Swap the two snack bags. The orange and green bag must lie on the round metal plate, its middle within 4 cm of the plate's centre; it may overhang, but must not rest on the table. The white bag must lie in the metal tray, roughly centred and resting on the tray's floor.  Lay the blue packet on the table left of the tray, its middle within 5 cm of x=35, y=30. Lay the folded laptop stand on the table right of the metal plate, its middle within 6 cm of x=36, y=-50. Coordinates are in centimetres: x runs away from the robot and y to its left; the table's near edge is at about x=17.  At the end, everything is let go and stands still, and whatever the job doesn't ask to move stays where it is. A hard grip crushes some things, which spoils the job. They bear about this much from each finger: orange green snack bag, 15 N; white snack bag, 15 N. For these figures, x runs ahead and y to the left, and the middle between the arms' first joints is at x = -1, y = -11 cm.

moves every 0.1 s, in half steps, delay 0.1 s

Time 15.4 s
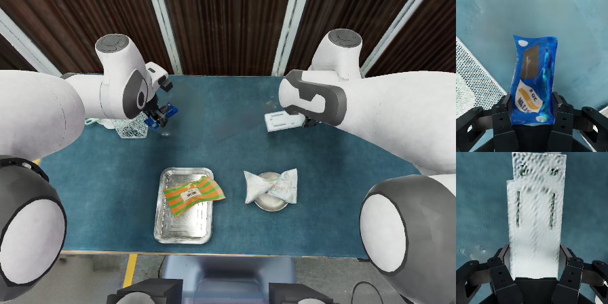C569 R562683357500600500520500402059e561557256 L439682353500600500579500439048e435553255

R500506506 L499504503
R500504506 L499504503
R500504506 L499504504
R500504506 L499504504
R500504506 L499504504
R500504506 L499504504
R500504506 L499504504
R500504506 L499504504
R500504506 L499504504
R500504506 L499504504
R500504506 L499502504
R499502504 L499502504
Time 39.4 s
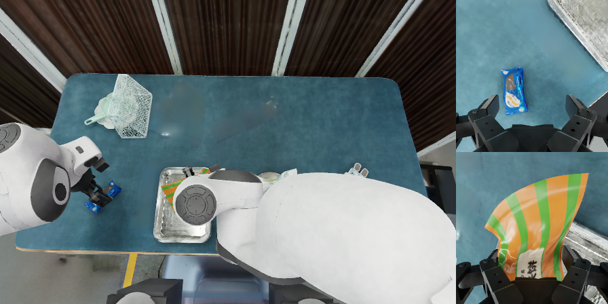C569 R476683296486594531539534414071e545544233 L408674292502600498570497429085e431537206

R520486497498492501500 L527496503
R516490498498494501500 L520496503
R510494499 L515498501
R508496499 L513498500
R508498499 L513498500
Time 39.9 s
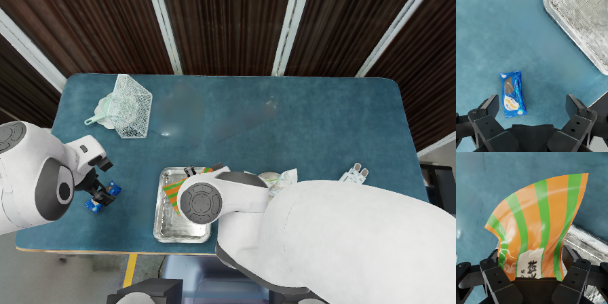C569 R477681296485594530541533415071e546543231 L410673293502600498569497428085e431537206

R510500499 L513500500
R509498501 L511500500
R506498500 L507500502
hold
hold
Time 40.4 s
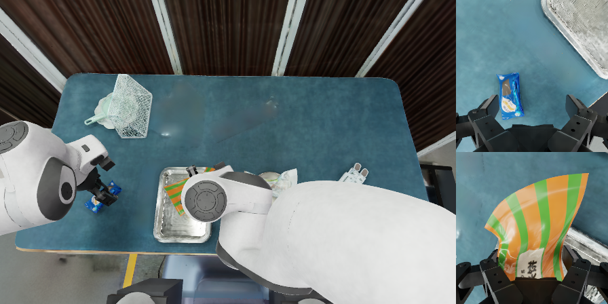C569 R478681296485594529541533415071e547543230 L412673293503600498571497429085e431537206

hold
hold
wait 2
R515482499501492502500 L525496504497506499500
R519480500501490502500 L525496504497506499500
R540460499501484502500 L552492509497510497500
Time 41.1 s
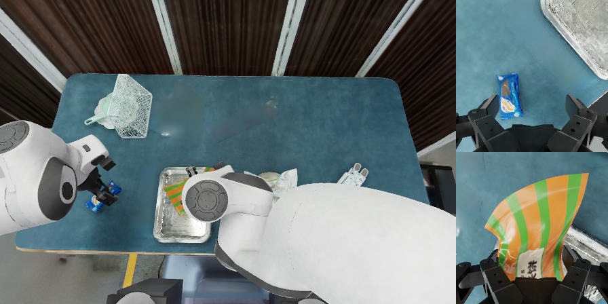C569 R478680296483594528543533416071e547542229 L413673293503600497570496429085e432537206

R563456499502480499500 L570490513497512497500
R581454495502472499500e485474374 L586488516497516497500
R602460494502466499500e489476377 L594486520497516497500
R619468490503462501500e498480386 L596486521497516497500
R631476486503458501500e508482397 L595486522495516498500
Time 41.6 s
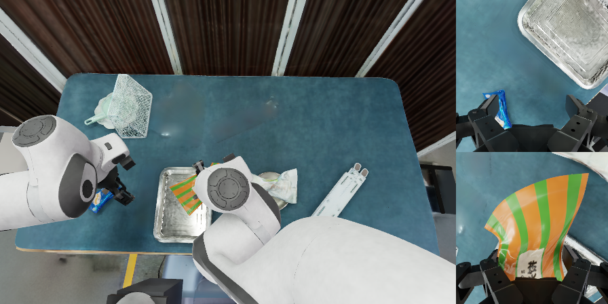C569 R485675297480595526550532419071e547540220 L427672294505600495564493424085e433537205

R637482479499454504500e519486409 L593488523495518498500
R637486475498450505500e528486418 L593490523495518498500
R635488474496448508500e536488426 L593492523495516498500
R629488474496448508500e539490435 L593496523494516496500
R621488477495450510500e540492446 L595500524492516496500
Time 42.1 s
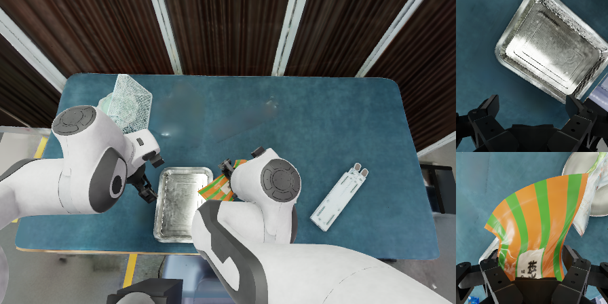C569 R505674298477595522564532430071e548538210 L444669295506600492555491417085e435537205

R609488479495454510500 L596506526492516496500
R594488484494460508500 L597510528491516499500
R578490487496464506500 L597514529491516499500
R574494489495466504500 L600518531490516497500
R581496490494466502500 L602518530490516497500
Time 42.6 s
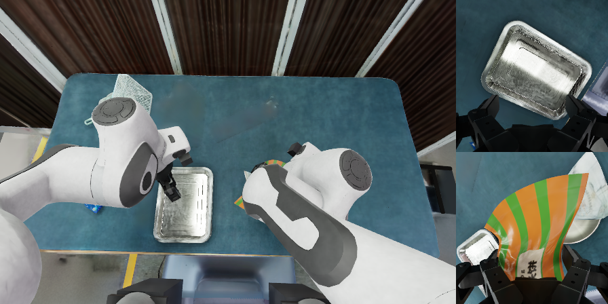C569 R526673295469594515577534446071e554537203 L460667296506599490547488413085e436537207

R588498492492466501500 L602520530490516497500
R591498493492466501500 L602520530490516497500
R592496497492466501500 L602522530490516497500
R592494502492466501500 L602522530489516500500
R592494504492466501500 L602524530489516500500
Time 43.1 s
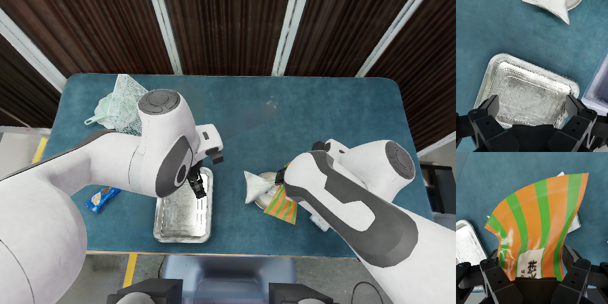C569 R544673293466594507587534464071e557537203 L479668297506599486537485408085e440538216

R593498505492466501500 L604526531489516500500
R597502504491466499500 L604528531491516499500
R599508505489466500500 L602530532491516499500
R602512507487466498500 L600530531491516499500
R604518508487466498500 L600532531491516499500
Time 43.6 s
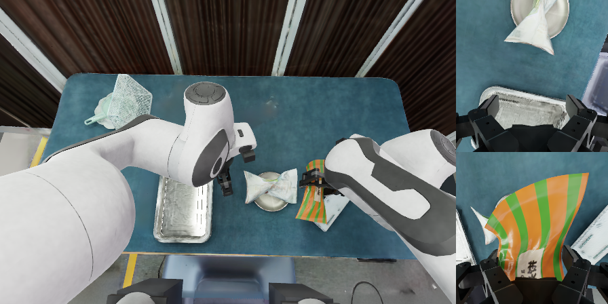C569 R561670292465594500592535482071e560537203 L498669299506598482527481406085e445540225

R609520508486466496500 L598532531492516501500
R611522508484466497500 L599534533492518501500
R613522507484466497500 L599534533492518503500
R585522506484474497500 L569532533493514505500
R580522506486476496500 L561534536496512506500
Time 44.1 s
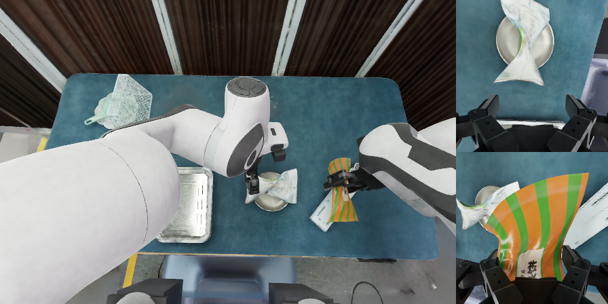C569 R577670292466594493594534499071e563537210 L516670299507597477517476405085e451544234

R575522503486476496500 L553534536496512506500
R575520501486478496500 L549532536498512507500
R562520502486484496500 L535530534500510506500
R559520500486486496500 L532530531500508506500
R555520500486486496500 L526530531500508506500
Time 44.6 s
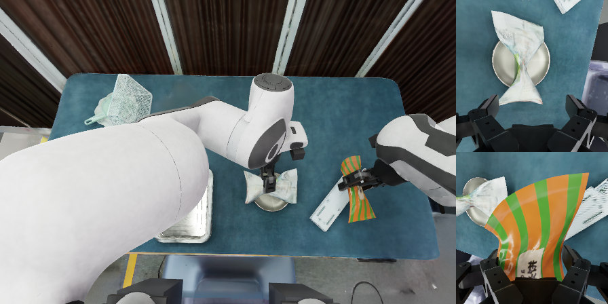C569 R587671293467594489594534508071e566538215 L526671300506596474512473404085e455548241

R552520499486486496500 L523528530500508506500
R552520497486486496500 L521528531500508506500
R550520497486488496500 L519528531500506506500
R548520498486488496500 L519530529500506506500
R548518498486488496500 L517530530503506508500
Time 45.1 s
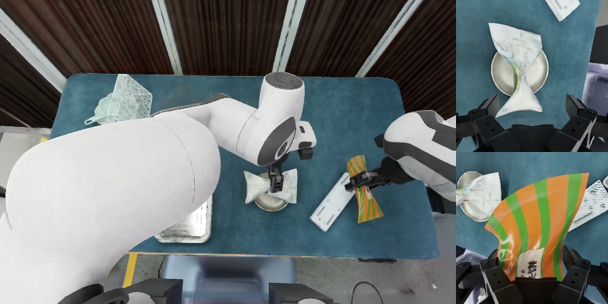C569 R591671293468594486593534514071e567539218 L530672301506596472509472405085e457550243

R547518496486490496500 L517530530503506508500
R541518496486492496500 L512530530503506508500
R537518496488494496500 L506528530502504506500
R530518496487494494500 L500528530502504506500
R528518496487494494500 L497526529502504506500
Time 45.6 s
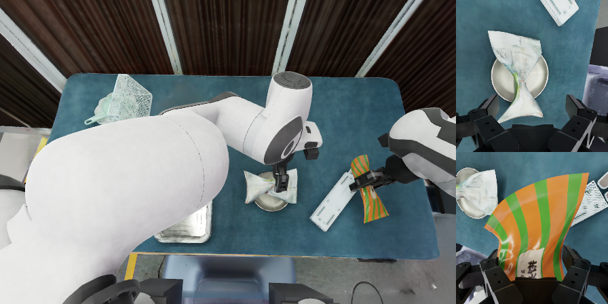C569 R594671293468594485593534516071e568539219 L533672301505596472507471404085e459551245

R528518496488494496500 L495526527503504508500
R527518497488496496500 L495526527503504508500
R523518498488498496500 L498524524
R516516498490498497500 L498520520
R508512499493500498500 L498512513
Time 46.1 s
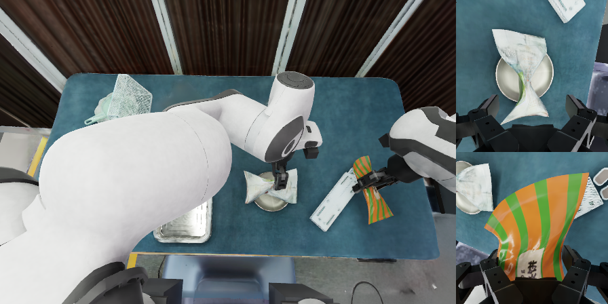C569 R597672293470593481593533518071e569540221 L533675303502596473507473404085e459553247

R500504500 L498504507
R496498501 L496496501
R496492499 L497490497
R496492499 L496490495
R493492498 L496492495
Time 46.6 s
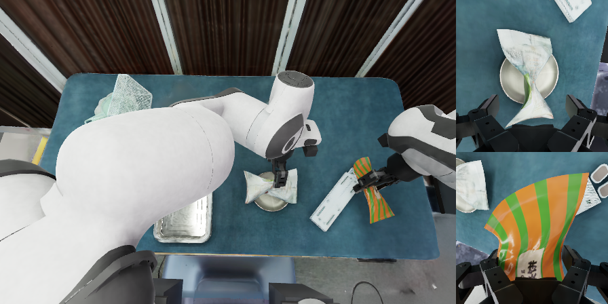C569 R598674293470593478593533517071e570541225 L533676305502596472507472404085e460555249

R493494498 L496492495
R493494498 L496494495
R495494498 L496494495
R495494498 L495496493
R497494497 L495500493
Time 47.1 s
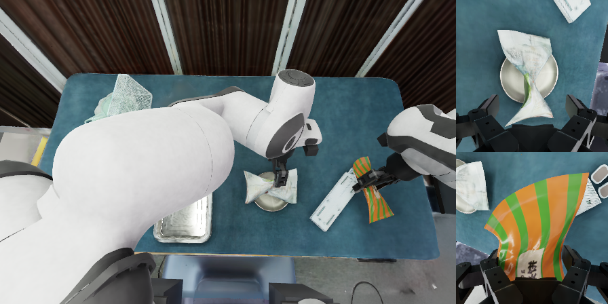C569 R598674293471593478593533516071e570541225 L534675305502596472507472404085e460554249

R496496495 L495502493
R498498494 L494504496
R497500492 L495504498
R498502494
R499502496
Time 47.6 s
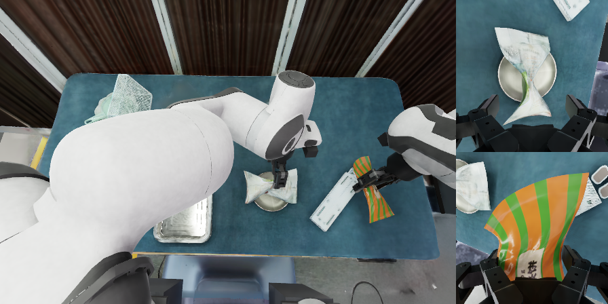C569 R597673293470593479593533517071e570540224 L533675304501596472507472404085e460554248

hold
L503500503
R503502503 L505500502
R503502503 L503502501
R503502503
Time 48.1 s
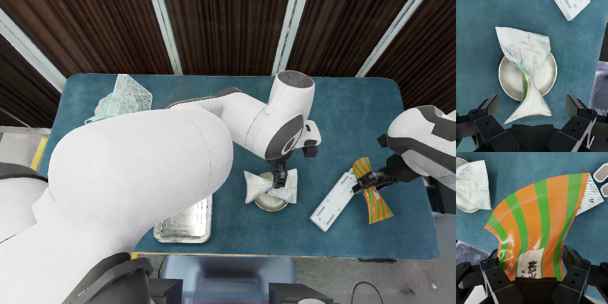C569 R597673292470593478593533517071e570540223 L533675304501596473507473404085e460554248

R503500503 L501530496499500498487
R503500503 L497556491499498498487
L498580484499498498488
L502592480
L505578483
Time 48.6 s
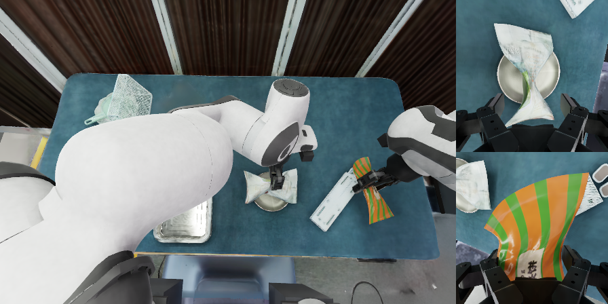C569 R597673292471593479593533517071e570540223 L532681303502597474507474404072e460554249

L509570488
L510560492
L511552496
L509544497
L508540497
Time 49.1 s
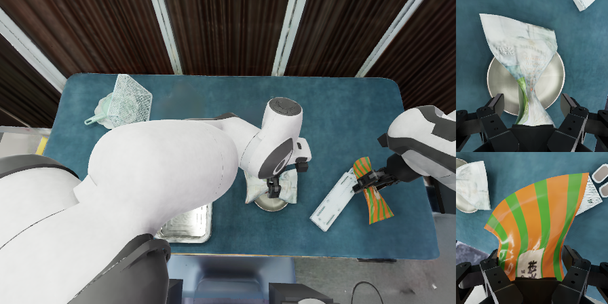C569 R597673293471593479593533517071e570540223 L532691300502596473508473404072e463557252

L508536499
L506534500
L506532500
L506534500
L506534500
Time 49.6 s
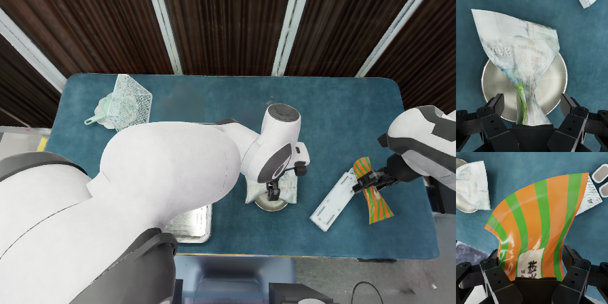C569 R597673293471593479593533517071e570540223 L532695298503596473508473404072e464559253

L507530502
L508524504
L508520504
L506516506
L506514506
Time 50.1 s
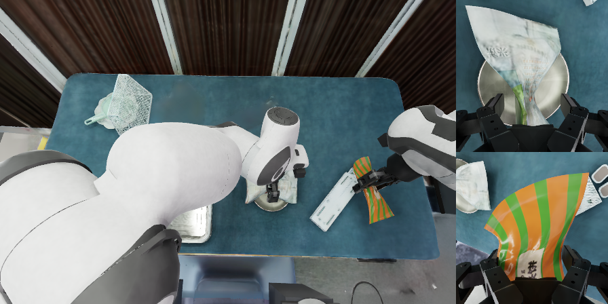C569 R597673293471593479593533517071e570540223 L532698298503596473507473404072e464560254

L506514506
L508510506
L509506507
L509502507
L506498506
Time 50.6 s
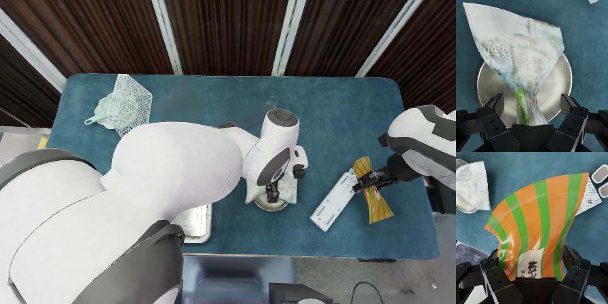C569 R597673293471593479593533517071e570540223 L532700298502596473507473404072e465561255

L503496503
hold
L499496496
L496498495
L496498495
L497498497
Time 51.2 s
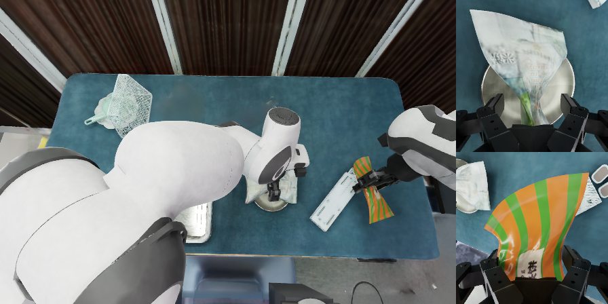C569 R597673293471593479593533517071e570540223 L533700299503596473508473404072e465562256

L497498497
hold
hold
L499498498500500500464
L500498500500500500464
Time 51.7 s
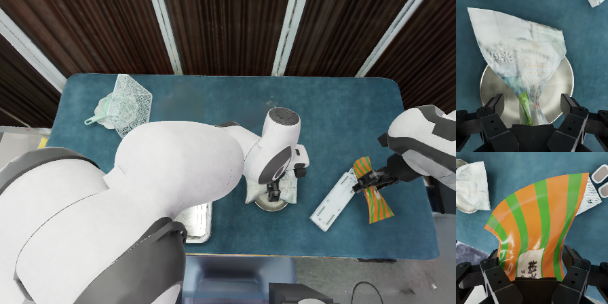C569 R597673293471593479593533517071e570540223 L533700299502596473508473404071e465562256

L500498500500500500466
L500498500500500500480
L500498500500500500495
hold
hold
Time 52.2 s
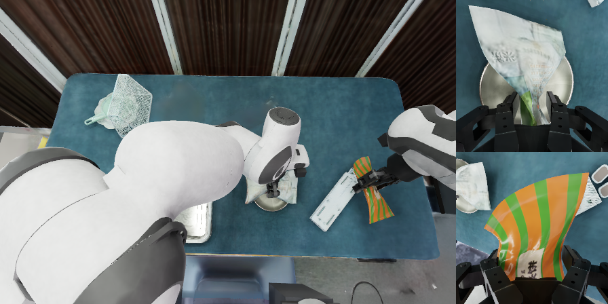C569 R597673293471593479593533517071e570540223 L533700299502596473508473404036e465561255

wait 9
L496470499
L493442498
L493442498
L480438497500504500500
L470444492500508500500
L459454487497512499500
L461470486497512499500
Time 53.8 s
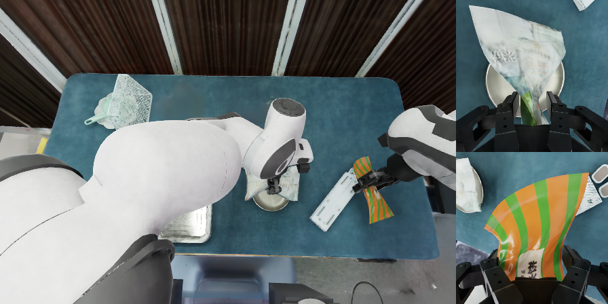C569 R597673293471593479593533517071e570540223 L532690299501596473506473404036e463557252

L459482485497516497500
L461490484499518496500
L462494484499520496500
L465494485499520498500
L467492484499518498500
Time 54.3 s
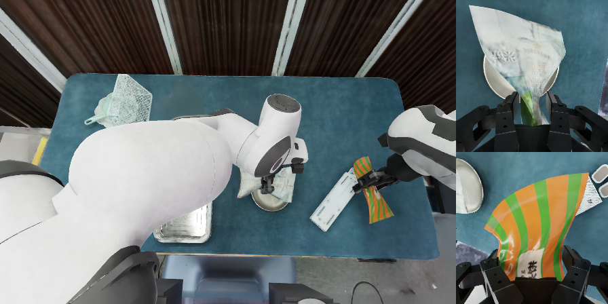C569 R597673293471593479593533517071e570540223 L527687299499596473500473404036e461555249

L468490486499518496500
L468490486499518496500
L470492487499516496500
L476494487499512498500
L483494487499508498500
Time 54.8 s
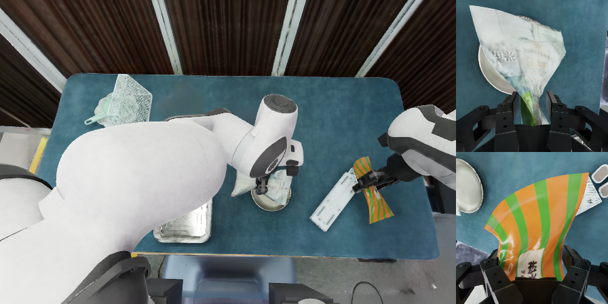C569 R597673293471593479593533517071e570540224 L523686299496596473492473404036e459553248

L487496488499506498500
L488496489499506496500
L488496489497506497500
L488498491
L492498494
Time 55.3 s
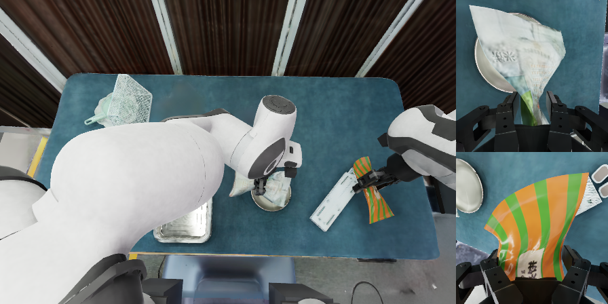C569 R597673293471593479593533517071e570540224 L522686298496596473489473404036e459552247

L497498497
hold
L506498498
L506500498
L506500498
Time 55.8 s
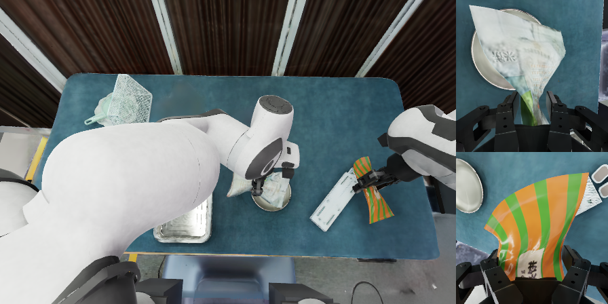C569 R597673293471593479593533517071e570540224 L521686297496596473488472405036e458552247

L504500499
hold
hold
hold
hold
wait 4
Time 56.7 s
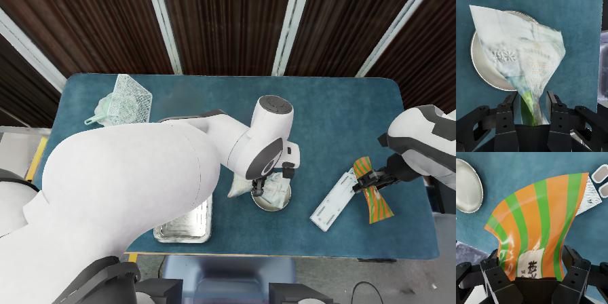C569 R597673293471593479593533517071e569540224 L521686297497596472488472405036e457552247

R471502502 L476498498500516500500
R442504503 L452494496502532499500
R413506507 L425490492503546501500
R394508507 L404486493503552503500
R386508506 L392486494506554504500
R386508506507504502500 L389484492506556506500
